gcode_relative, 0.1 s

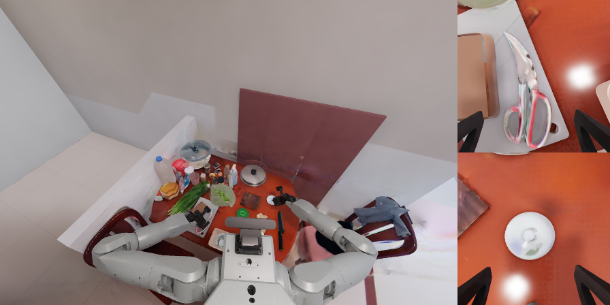R 618 -292 109, 53 22 -82, 38 -92 -1, 80. L 412 282 120, 36 -22 -91, -67 -74 -9, 89. Camera -97 57 1383, 69 4 -72, 6 -100 -1

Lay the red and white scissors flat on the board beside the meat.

M2
